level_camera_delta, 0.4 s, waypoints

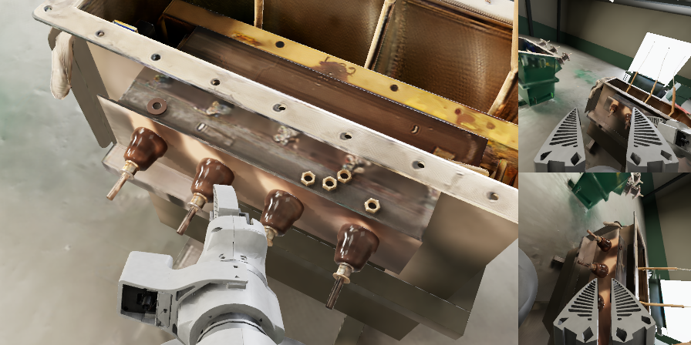R -47 593 273, -10 62 78, 15 -77 62, 28. L -289 457 135, 9 37 92, 95 -32 4, 119. Camera 1433, 0 88 47, 100 0 0

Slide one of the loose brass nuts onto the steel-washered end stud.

R577492482485530540501
